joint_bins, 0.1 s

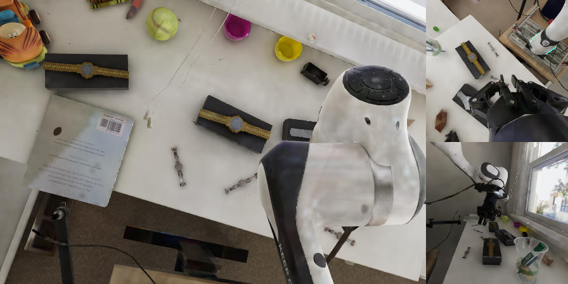R joints 2 -8 1 -126 -18 95 -31, 399 -57 91, -37 -33 -87, -65 76 -1, 29. Camera 388 282 709, 11 -19 -98, 19 -96 21

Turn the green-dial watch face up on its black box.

129 131 129 128 119 127 122 82
